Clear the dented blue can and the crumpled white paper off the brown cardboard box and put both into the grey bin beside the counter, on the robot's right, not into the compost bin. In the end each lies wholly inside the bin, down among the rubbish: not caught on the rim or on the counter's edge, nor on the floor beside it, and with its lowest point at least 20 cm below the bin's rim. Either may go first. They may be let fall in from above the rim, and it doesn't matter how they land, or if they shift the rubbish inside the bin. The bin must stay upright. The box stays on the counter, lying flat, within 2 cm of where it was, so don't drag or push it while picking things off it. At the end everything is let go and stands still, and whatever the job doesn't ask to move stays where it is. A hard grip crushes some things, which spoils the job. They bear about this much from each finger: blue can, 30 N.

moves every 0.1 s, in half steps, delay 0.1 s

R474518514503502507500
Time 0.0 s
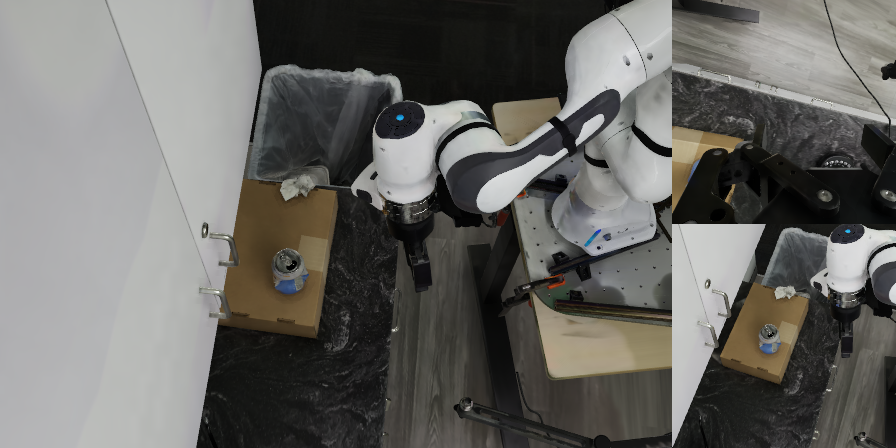C565 R536831380513596475517473405088e636751444

R450536530506504513500
R412566553509506523500
R385588574512508529500
R368602585515508533500
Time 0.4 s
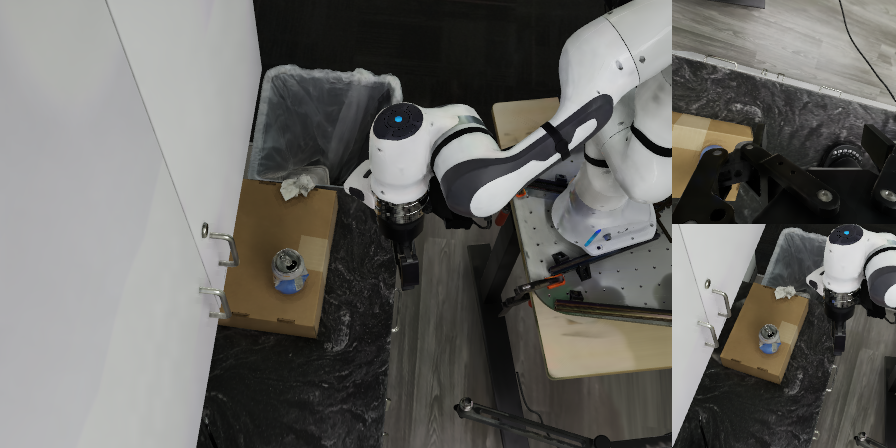C565 R528835383505597477516477404088e634751443

R363608589515506536500
R363606589515506536500
R363604586515506536500
R367608579517506537500
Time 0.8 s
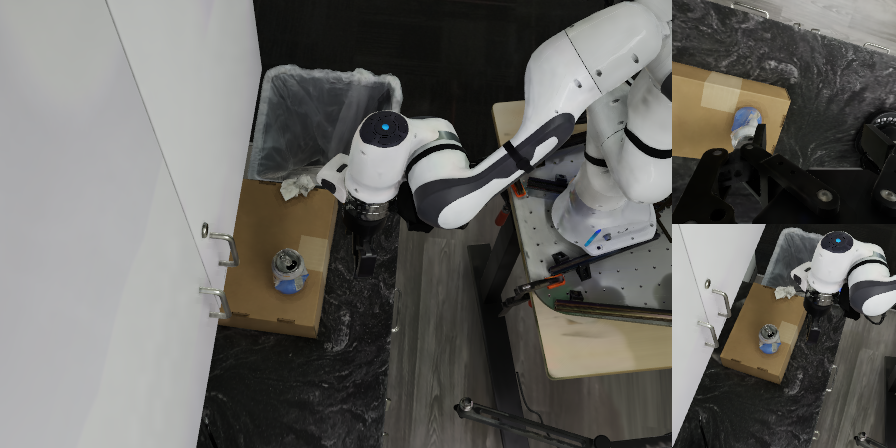C565 R508851395486598485514487402088e625752441

R370614574517506537500
R394614551513508532500
R416610532512508526500
R448574514505506518500
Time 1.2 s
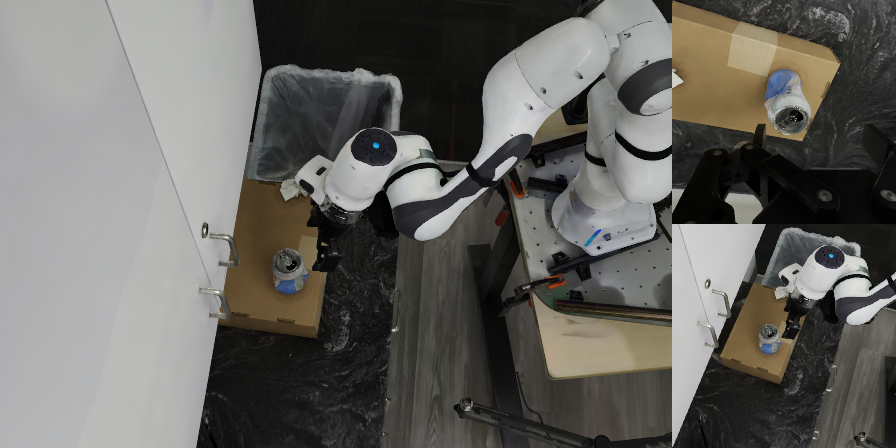C565 R489867406469595493513497401088e612755440

R473538504504504509500
R487508501
R492488502
R493484503
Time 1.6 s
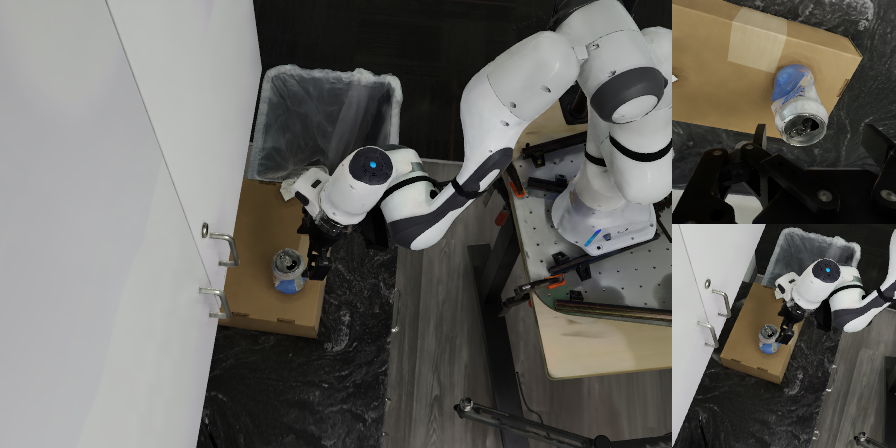C565 R485876406465593496511500401088e604758439

R496486502
R498490503
R501492503
R503494502
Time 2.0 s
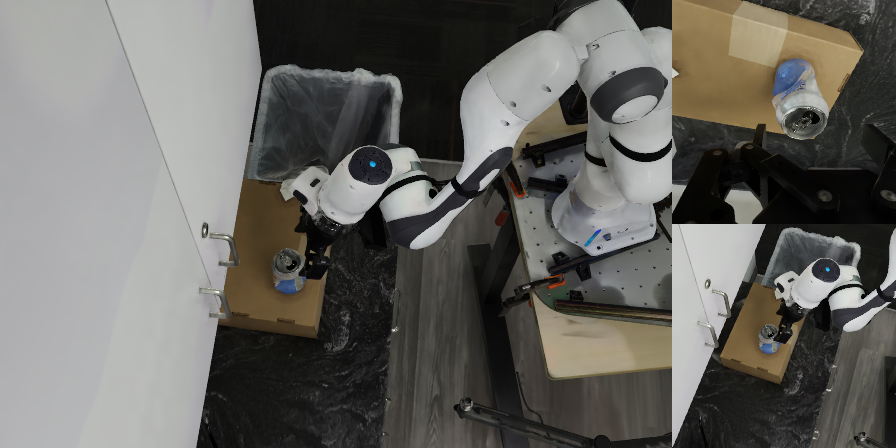C565 R484875407463593496511500401088e604758439

R504496500
R506498502
R506500502
R506502502
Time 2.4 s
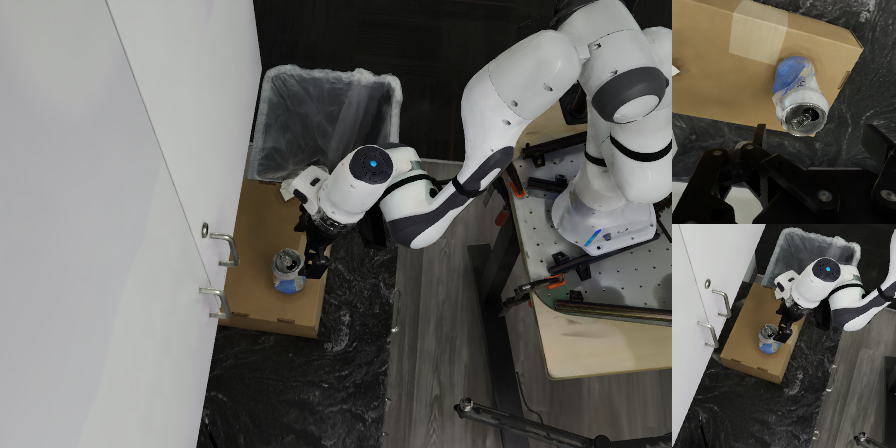C565 R484874406463593496510500401088e604758439

R506502502
R506502502
R506502502
R503502502
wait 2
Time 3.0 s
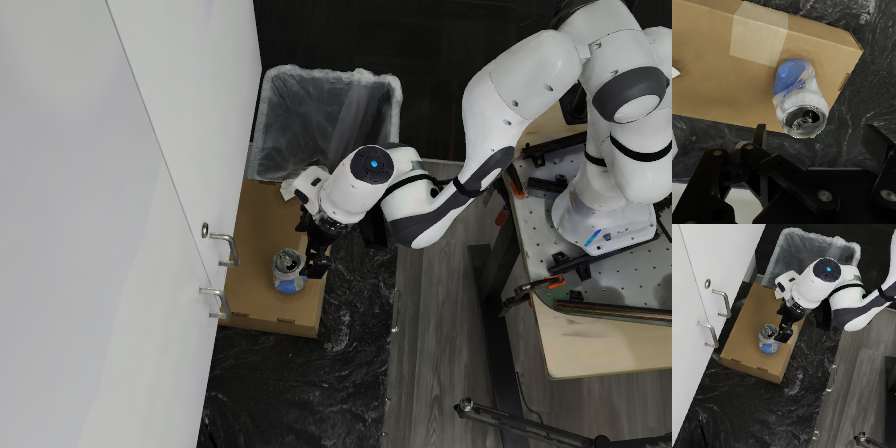C565 R484874407463593496510500401088e604758439

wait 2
R490522501
R480544502
R468566501
R456584498
R449582494
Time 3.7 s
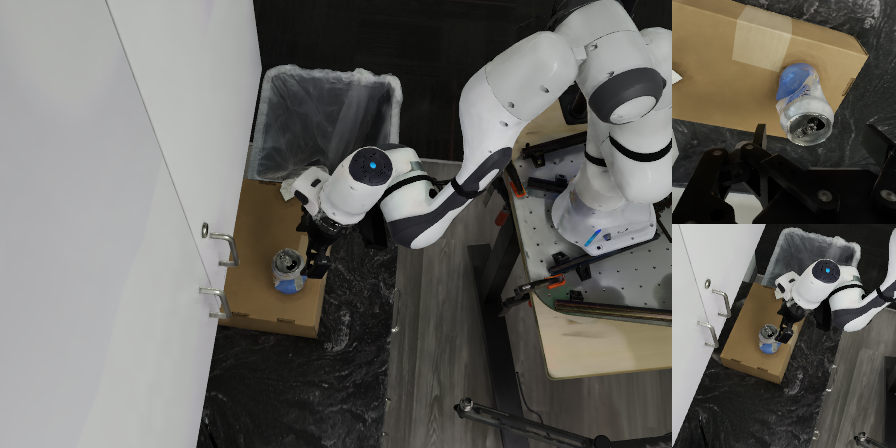C565 R485878408464593497510501401088e603759438

R447572490
R454550487
R461530487
R467516489
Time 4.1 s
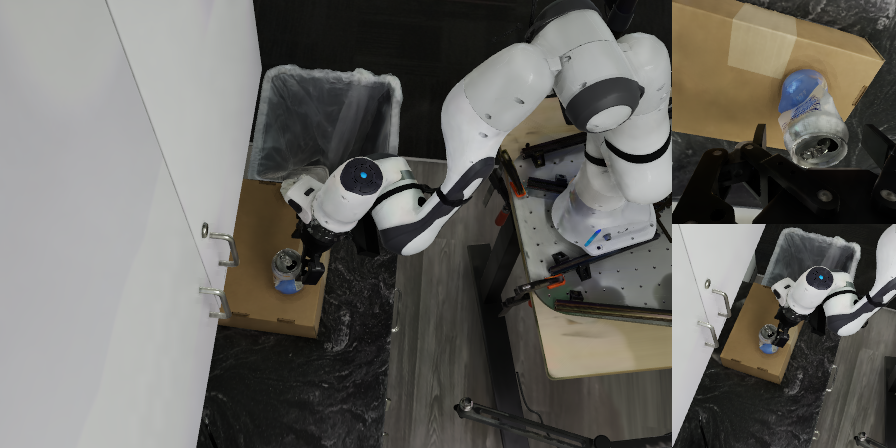C565 R482887408465594497510501401088e596762437

R471508489
R473508490
R479510492
R484512495
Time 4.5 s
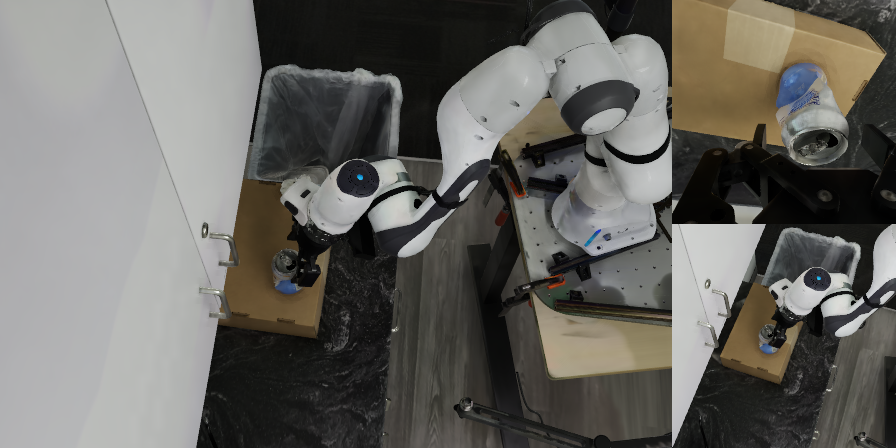C565 R479887407464593497510500401088e594764437

R492510497
R496504500499500502476
R500498500500500500476
R503496502500500500479
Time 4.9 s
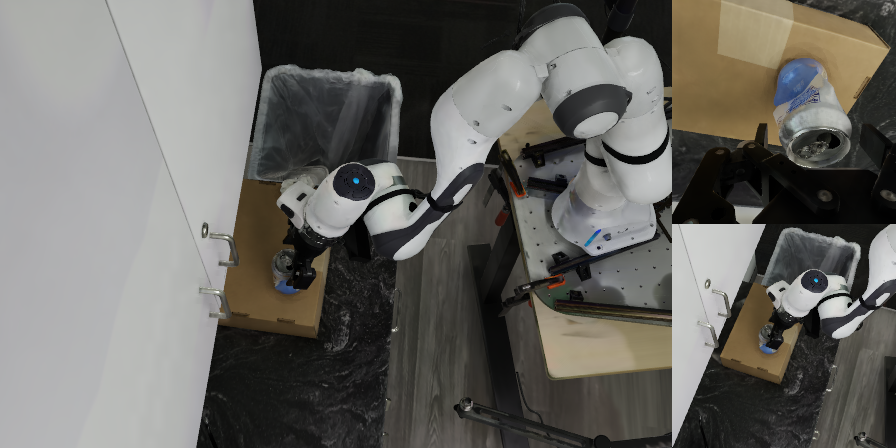C565 R478889407463593496510500401080e592765436

R504494500500500500489
R506496502
R506496502
R506496502
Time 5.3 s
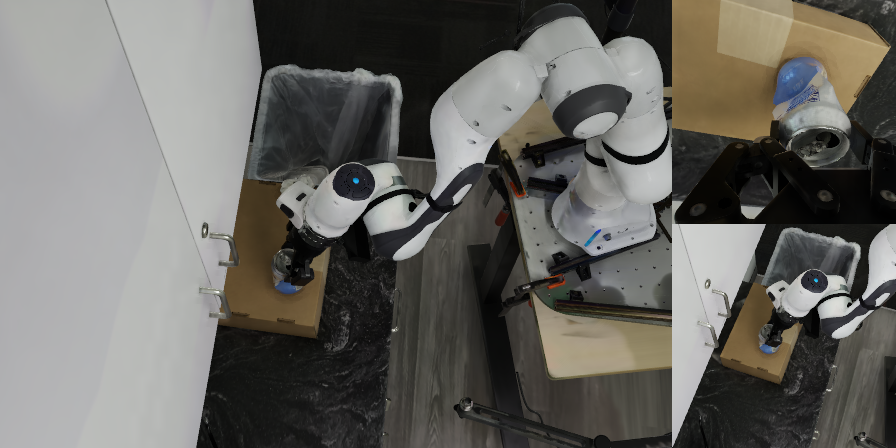C565 R477889407463593496510500401065e592765436

R506496502
R506496502
R506496502
R506496502
R506496502
R506498502
R506500502
R506500502
hold
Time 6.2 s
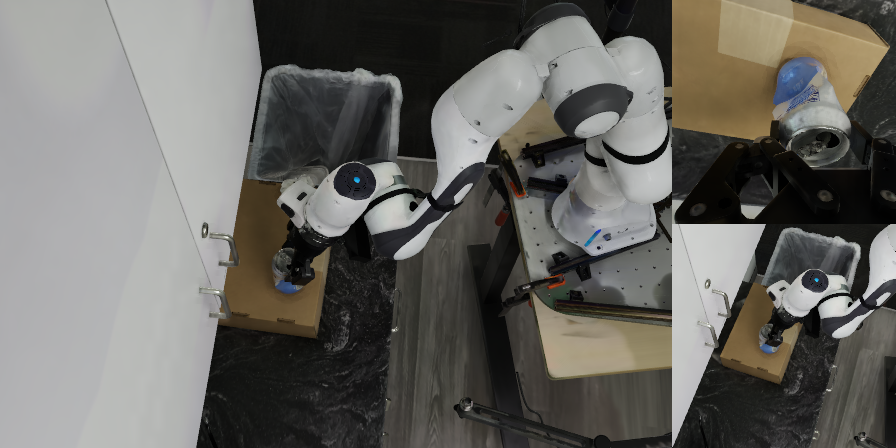C565 R478888407463593496510500401065e592765436

hold
hold
R500474500
R498448499
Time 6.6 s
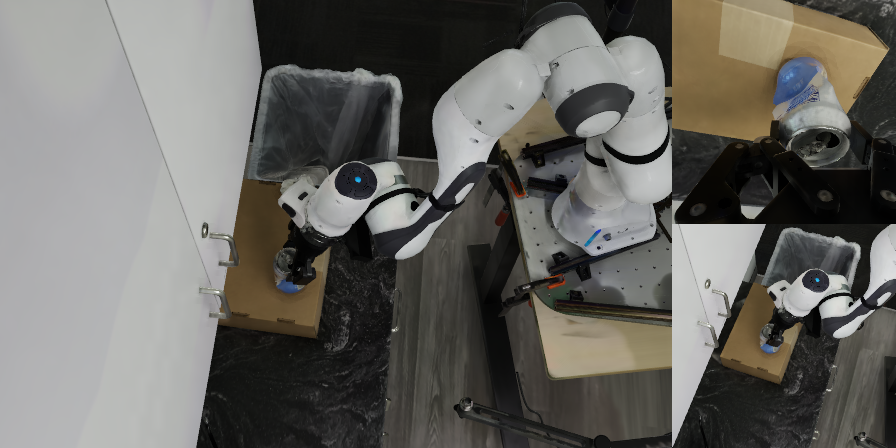C565 R478888407463593496510500401065e593764437

R503410525
R507380552
R515400600500496496500
R524432638500496493500
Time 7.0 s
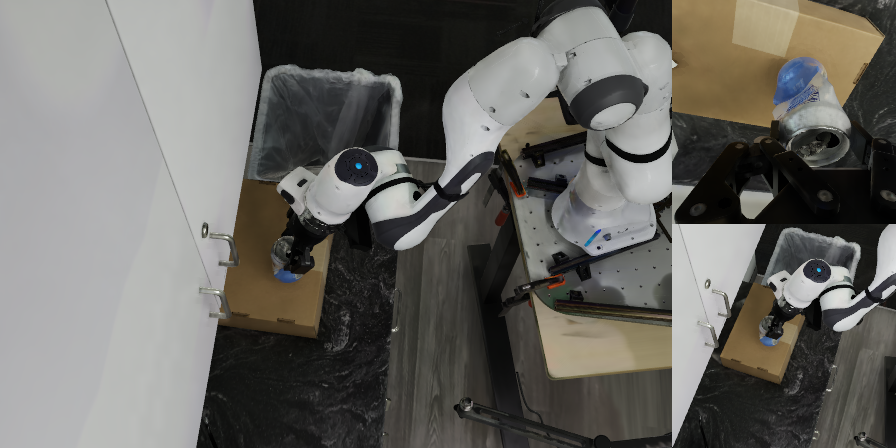C565 R478877411462593497509500400065e599761439

R532472662501494491500
R534498671499494490500
R533506668499494490500
R529506663498492492500
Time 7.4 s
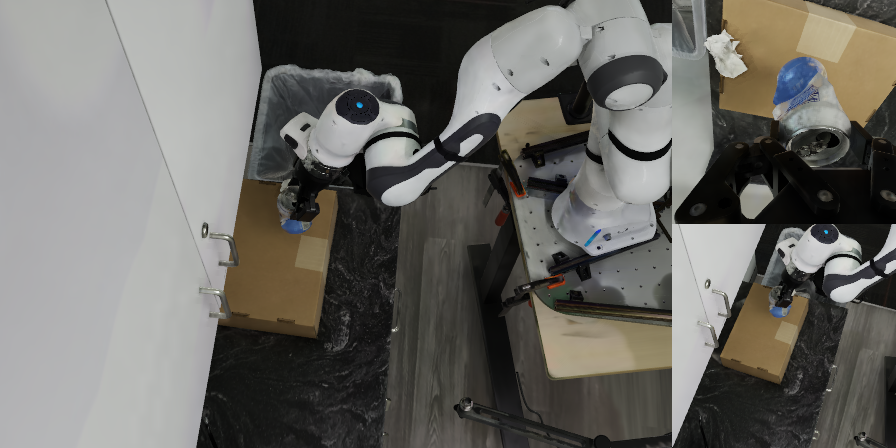C565 R481870435466594498509501400065e606757444

R526504664500492493500
R525506663500492493500
R523518661500494493500
R520528659499494494500
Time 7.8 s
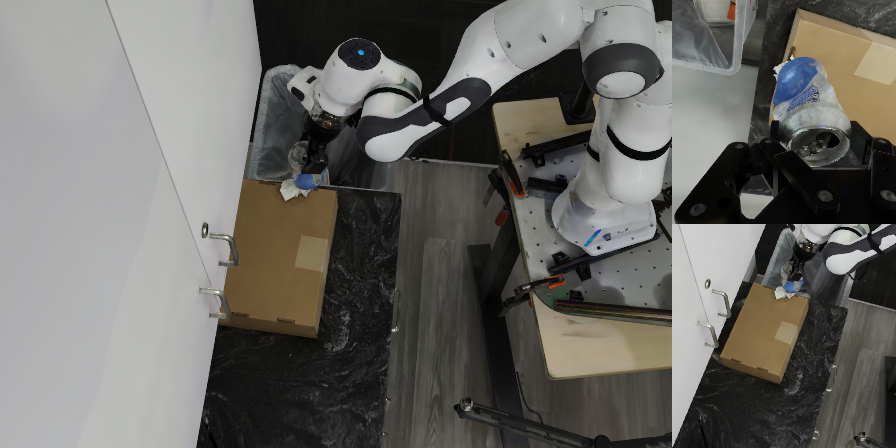C565 R486872461470595498511501401065e608756449

R516548654497494493500
R510568653497494493500
R503592649498492492500
R494608643500492493500
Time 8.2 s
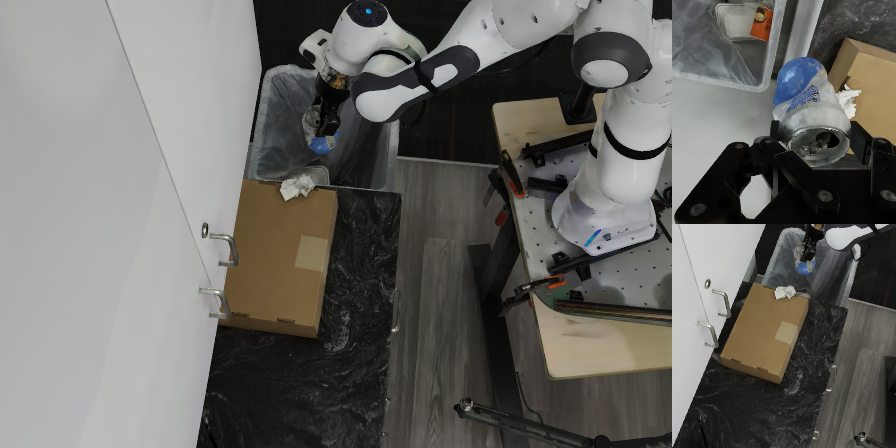C565 R493876485474596498511501401065e606757454

R486622638500492493500
R483632636499494494500
R480636636500494496500
R478640640502494497500
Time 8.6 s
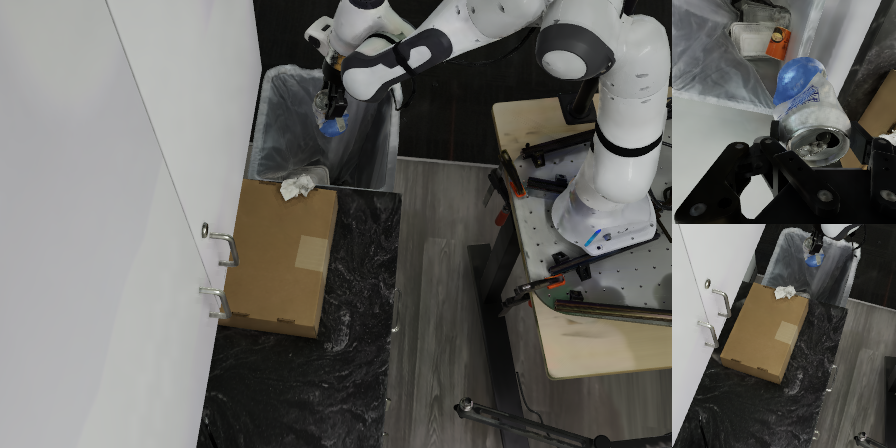C565 R497892504479598497513500401065e597763462

R479640641502494497500
R478642643
R476628627500496500500
R476614613500496500500
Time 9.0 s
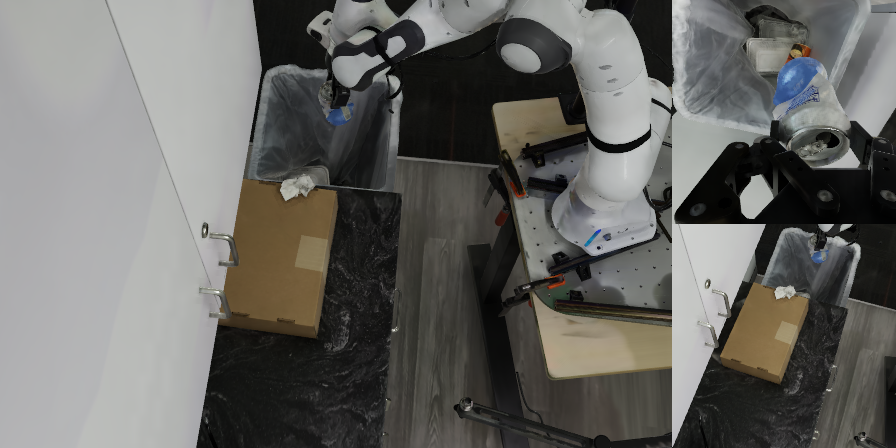C565 R500909523484599497514500401065e586773471

R469580575
R466550542
R466528521500496504500
R470516510498496506500
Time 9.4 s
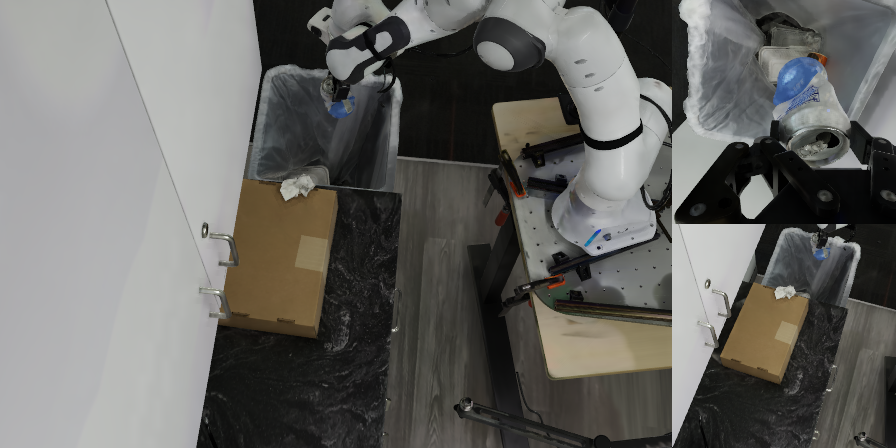C565 R500920533485599498514500401065e581782478

R474514507500496504500
R478516505
R482516505
R488516504
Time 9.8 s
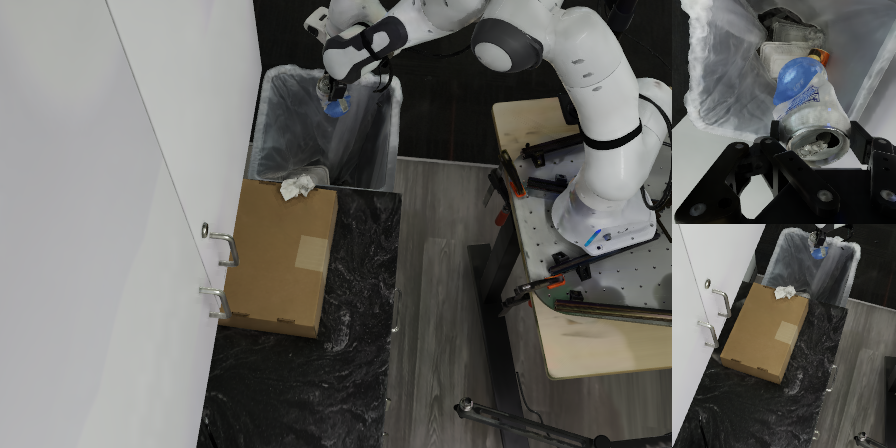C565 R497920534484599498516501401065e580783479

R494510506
R498504503
hold
R502494501
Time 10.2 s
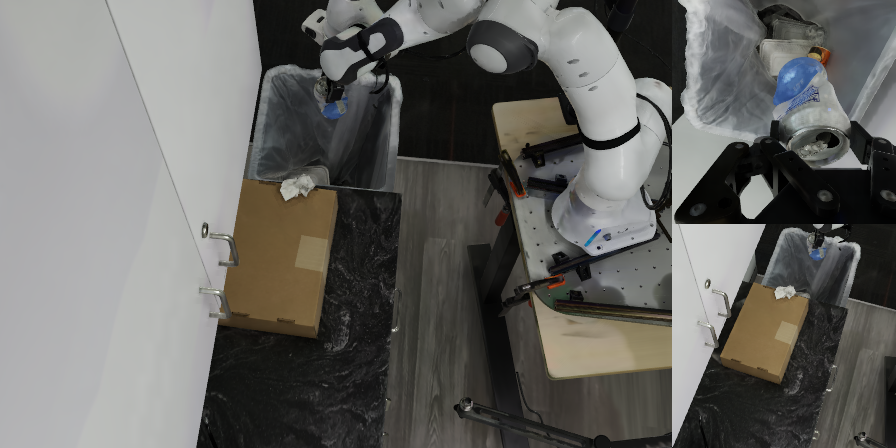C565 R496922534484599497516500401065e579786480

R503494499
R501496498
R502496497
R502496497
R504496498
R504496498
R504496498
R504496498
R504496498
R504496498
R504496498
R507498497
R507498497
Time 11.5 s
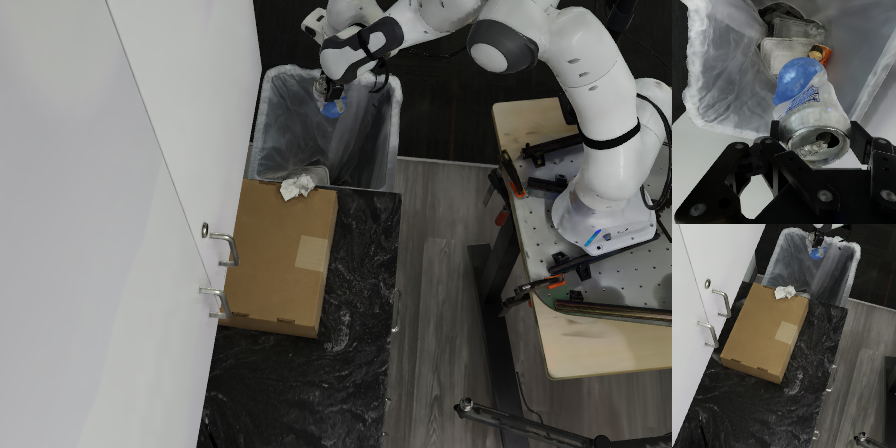C565 R496921535483599497516500401065e579785480

R504500498
hold
hold
hold
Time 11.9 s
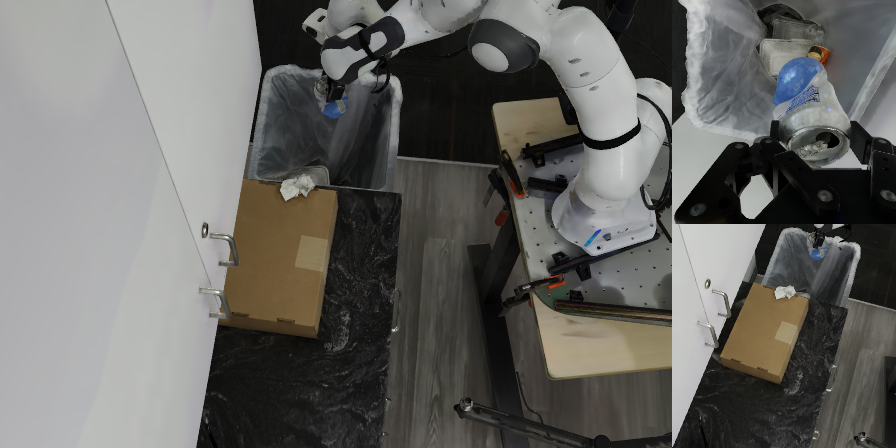C565 R496921534483599497516500401065e579785480

hold
R499500502500500500524
R499498502500500500524
R499494502500500500521
R499492502500500500512
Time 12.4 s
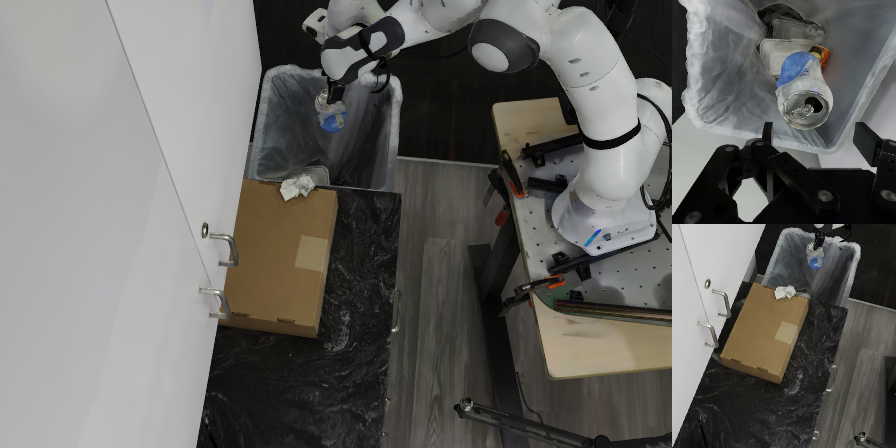C565 R496921534483599497516500401081e579785480

R500482500
R500474500
R498464473
R495454445
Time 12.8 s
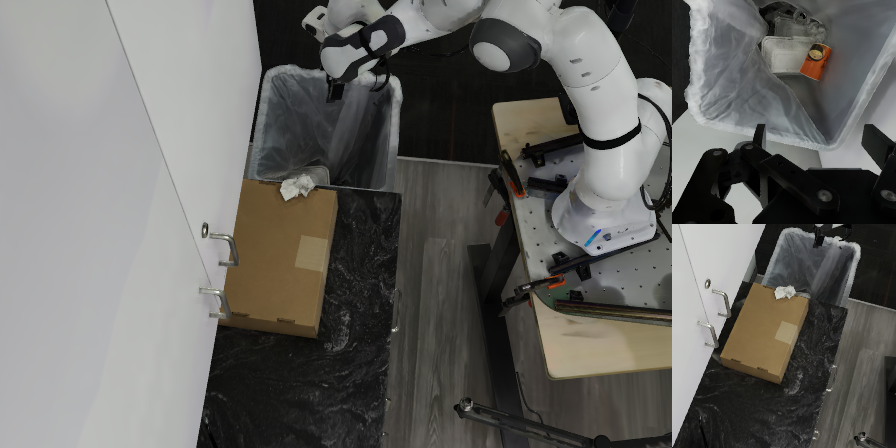C565 R495919535482598498516501401088e580784479

R491438402
R485426370498498496500
R486416351
R490410347
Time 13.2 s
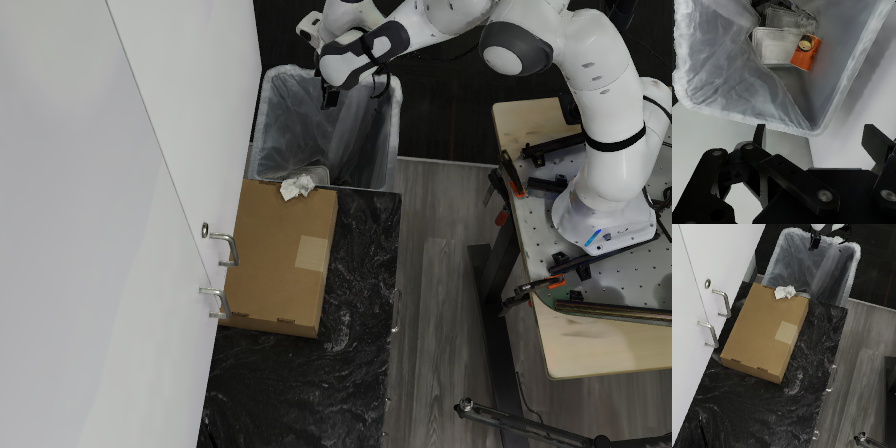C565 R492911522481598497518501402088e582778473

R495414348499498494500
R497420351499498494500
R497434351500500493500
R496446350502500494500
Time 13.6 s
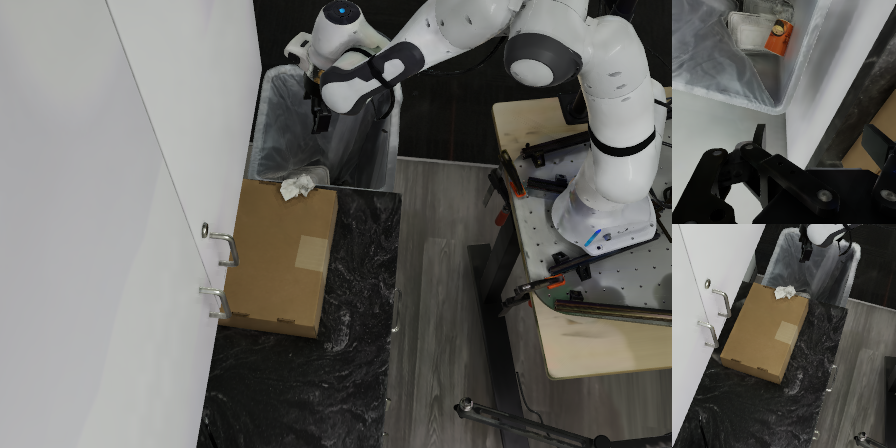C565 R487899498481598496520500402088e587769462

R492466348502500494500
R489480346
R490494366
R489504387500500496500
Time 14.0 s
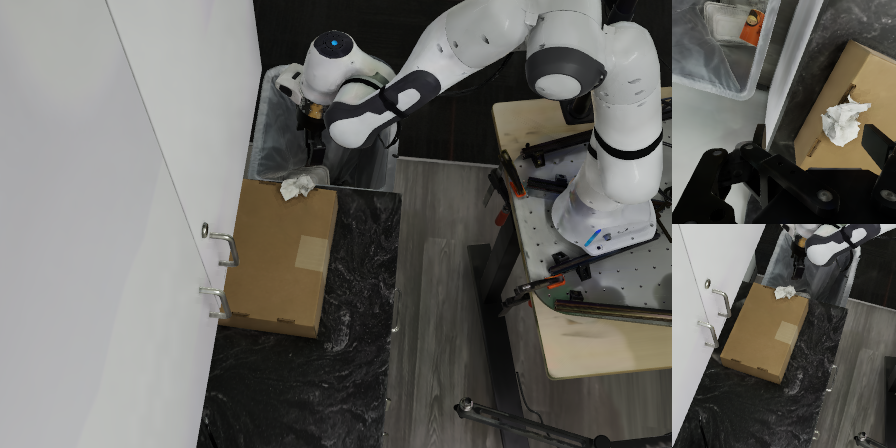C565 R484893473482598495522500402088e591765453

R493506436
R494504475
R496502502
R497502512
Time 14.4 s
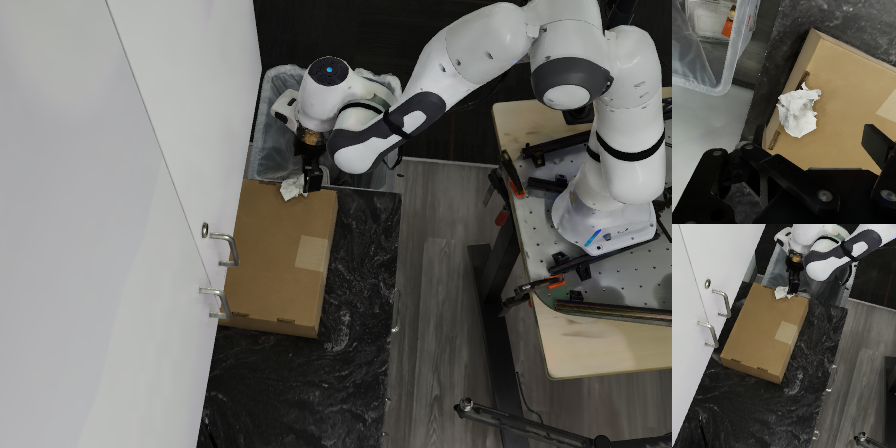C565 R484894461483598494523499403088e591765449

R497502512
R497502512
R496502510
R496502507
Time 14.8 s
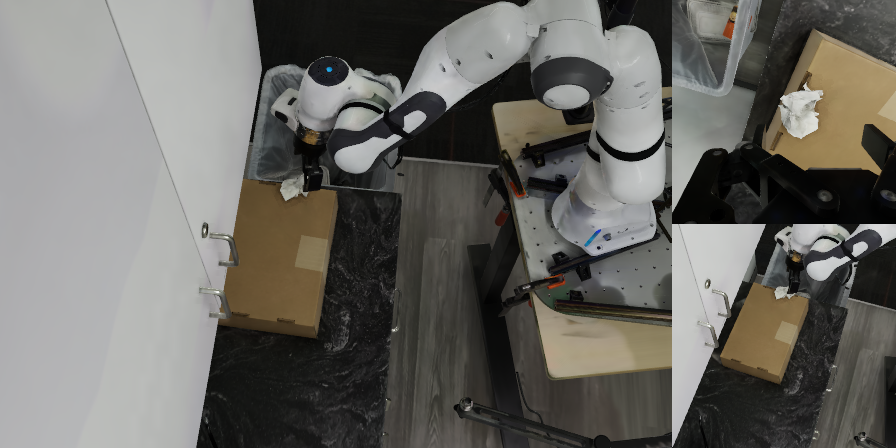C565 R484894462483598495522499402088e591765450

R495502504
R494502501
R496502500
R496502500
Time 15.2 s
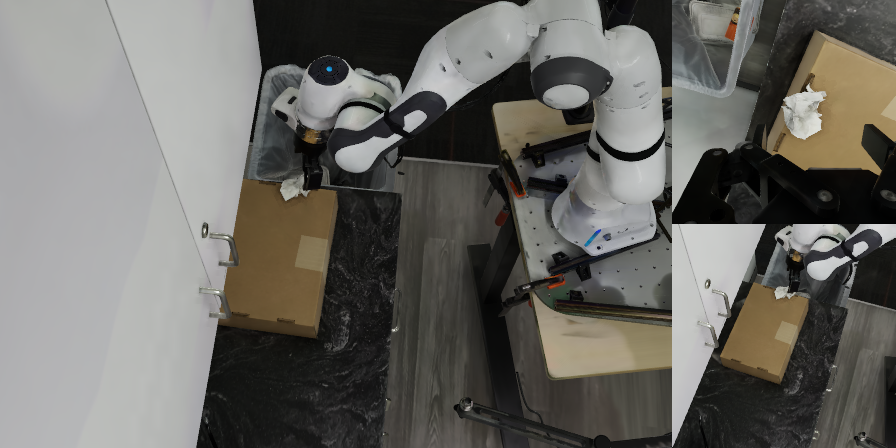C565 R484893462483598496521500402088e591765450

R496502500
R496502500
R496504500
R498504499
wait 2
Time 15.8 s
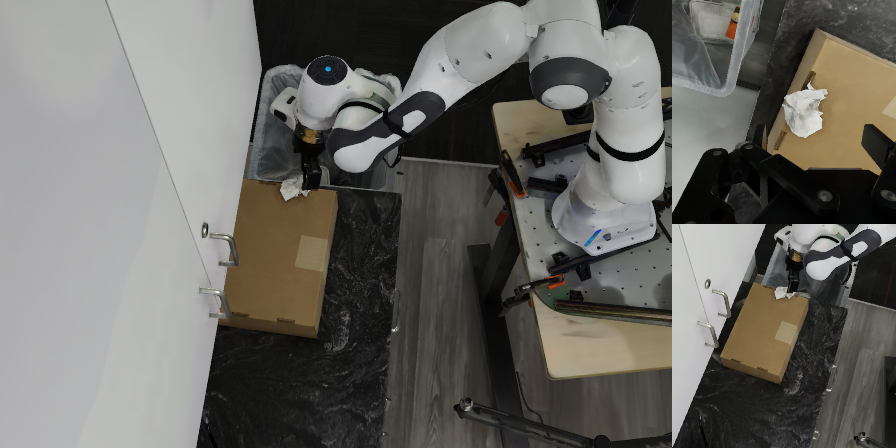C565 R483894462483598496521500402088e591765450

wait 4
R497526498
R492554497
R488580497
R479596496
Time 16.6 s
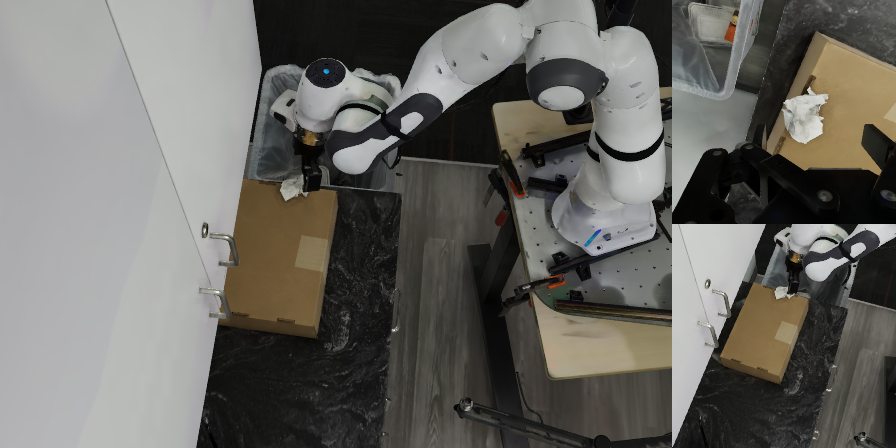C565 R484897462485599496521499402088e589767450

R475588494
R475574491
R478544491
R479520492498500506500
